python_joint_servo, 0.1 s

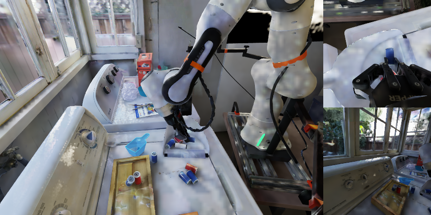R joints 21 13 -7 -135 11 118 8, 348 122 39, -52 2 -85, 4 100 0, 23. Camera 385 679 558, 12 -83 -54, -99 -15 0
arm.servo_j([0.367, 0.224, -0.115, -2.352, 0.191, 2.066, 0.148])
arm.gripper.move(0.023)

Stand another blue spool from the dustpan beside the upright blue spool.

arm.servo_j([0.365, 0.209, -0.119, -2.354, 0.179, 2.046, 0.149])
arm.gripper.move(0.000)
